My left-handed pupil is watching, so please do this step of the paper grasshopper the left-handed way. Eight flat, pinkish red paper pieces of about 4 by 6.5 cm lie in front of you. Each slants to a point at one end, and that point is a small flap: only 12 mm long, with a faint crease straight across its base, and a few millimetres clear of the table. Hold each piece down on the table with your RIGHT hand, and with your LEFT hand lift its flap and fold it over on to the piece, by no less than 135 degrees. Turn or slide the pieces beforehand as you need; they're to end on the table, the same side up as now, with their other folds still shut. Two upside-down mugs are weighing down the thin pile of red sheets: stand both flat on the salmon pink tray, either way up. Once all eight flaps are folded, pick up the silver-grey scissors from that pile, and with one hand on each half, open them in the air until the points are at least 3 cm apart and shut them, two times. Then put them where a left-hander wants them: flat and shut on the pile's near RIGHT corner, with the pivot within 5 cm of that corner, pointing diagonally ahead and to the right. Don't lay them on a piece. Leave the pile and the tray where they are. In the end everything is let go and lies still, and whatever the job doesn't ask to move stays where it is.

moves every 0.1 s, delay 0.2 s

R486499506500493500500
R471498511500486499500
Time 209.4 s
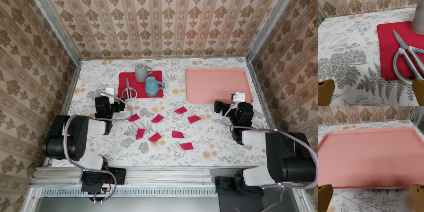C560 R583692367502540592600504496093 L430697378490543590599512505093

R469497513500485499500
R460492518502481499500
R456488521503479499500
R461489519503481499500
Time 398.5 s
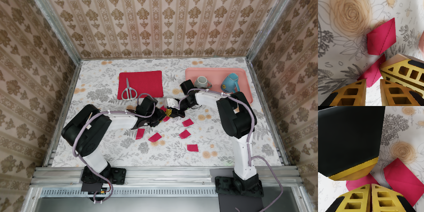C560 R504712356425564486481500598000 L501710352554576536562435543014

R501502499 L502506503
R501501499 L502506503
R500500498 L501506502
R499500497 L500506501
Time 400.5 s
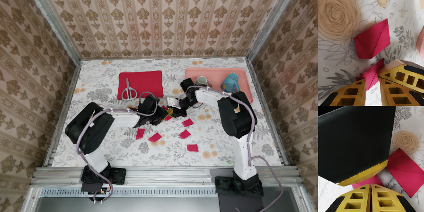C560 R507712356431570484483506598000 L504709354555575536562434543014

R492474507506498508500 L483492488
R493476507506498507500 L482495486
R494481507505499506500 L483496488
R497490505503500504500 L485496490
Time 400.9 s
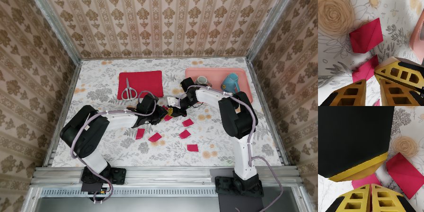C560 R506709356429569484482504598000 L503706353556574537561433542014

R499498502 L487497491
R499502502 L487498492
R500503501 L487498492
R500503501 L487498492
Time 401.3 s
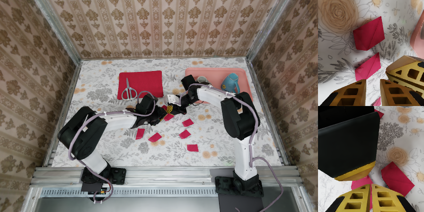C560 R505704356426566485481501598000 L502705353556574537561433542014

R500503500 L489498494
R500504499 L494498497
R501504499 L497500499
R501504498
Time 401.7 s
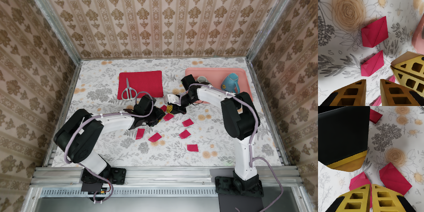C560 R505704357426565486481500598000 L500705351555575537562434543014

R501504497
R501504497
R501503498
hold
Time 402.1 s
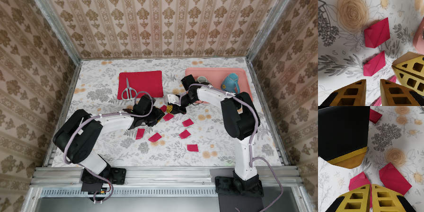C560 R505704357426565486481500598000 L499705351554576537562435544014

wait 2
R496498491499497499500 L492495489
R491494482499494499500 L483491478
R490492478499493499500 L479488474
R486492470500491499500 L478492471501499500500
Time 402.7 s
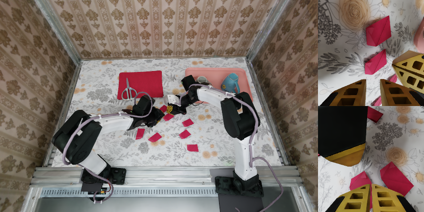C560 R505705357426565485481500598000 L498704349554576536562435543014

R484494464500490499500 L477499469
R484497461500490499500 L473506464498498502500
R488498471500492499500 L480505474498498502500
R488498474501492500500 L481503475498497502500
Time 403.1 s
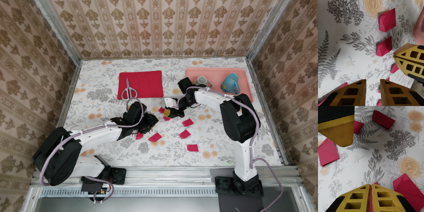C560 R501703349427566480475501597000 L490701339556574538561433542014

R486498474502492501500 L479504472498497502500
R484498468502491501500 L474506466498497502500
R485496475502492501500 L479506474498496503500
R484495477503492501500 L481512479497495503500
